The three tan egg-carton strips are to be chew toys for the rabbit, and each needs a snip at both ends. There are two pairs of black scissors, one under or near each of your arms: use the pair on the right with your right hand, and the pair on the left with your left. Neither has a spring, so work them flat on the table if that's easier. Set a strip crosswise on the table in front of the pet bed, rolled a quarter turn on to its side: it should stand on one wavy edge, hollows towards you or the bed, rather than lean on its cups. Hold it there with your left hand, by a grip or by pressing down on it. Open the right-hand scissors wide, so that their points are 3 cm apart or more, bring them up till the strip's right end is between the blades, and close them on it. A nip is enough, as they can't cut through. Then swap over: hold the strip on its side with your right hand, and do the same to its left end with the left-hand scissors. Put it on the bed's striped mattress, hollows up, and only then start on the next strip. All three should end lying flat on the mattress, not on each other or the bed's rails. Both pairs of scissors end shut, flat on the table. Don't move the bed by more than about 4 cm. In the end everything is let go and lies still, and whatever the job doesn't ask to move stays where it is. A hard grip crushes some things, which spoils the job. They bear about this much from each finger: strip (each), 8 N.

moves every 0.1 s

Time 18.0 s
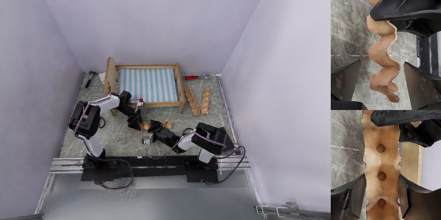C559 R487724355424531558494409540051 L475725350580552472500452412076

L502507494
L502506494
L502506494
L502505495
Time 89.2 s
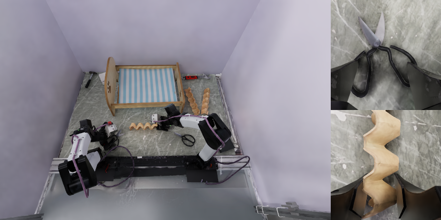C559 R499741358429570505489482598042 L431740333560571537553499415086

L501501509500499501500
L501500508
L502501509
L502500510
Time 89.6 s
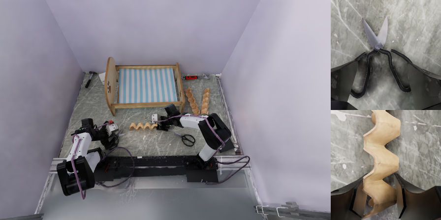C559 R499741358429570505489482598042 L432740335560571537552500415086

L501501510
L499501508
L498501506
L497501504
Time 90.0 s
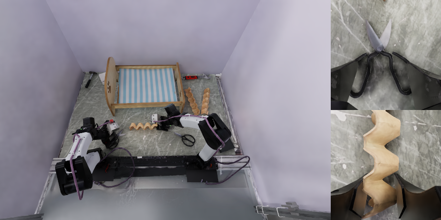C559 R499741358429570505489482598042 L433740336560571537553499415086

L498501503
L497501503
L498501503
L498500502
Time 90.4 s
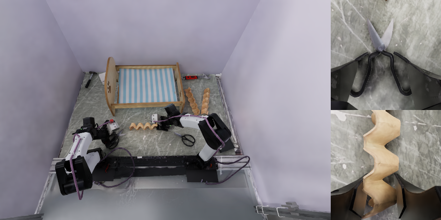C559 R499741358429570505489482598042 L432740337559571538553500415086

hold
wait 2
L503499502
L506498504
L509498506
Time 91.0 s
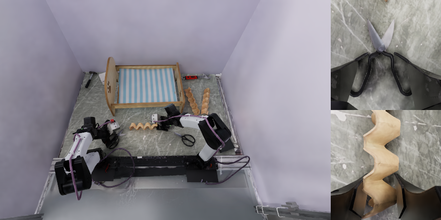C559 R499741358429570505489482598042 L433740337559572537552501415086

L510498507
L510499507
L510500507
L510500507
